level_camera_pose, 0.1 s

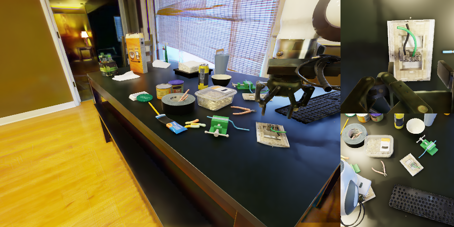R 317 249 457, 0 100 0, -92 0 40, 65. Camera 327, -2 45 89, 100 5 0
R579562364500600500408500540065

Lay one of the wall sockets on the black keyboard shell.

R579567364500600500408500539066
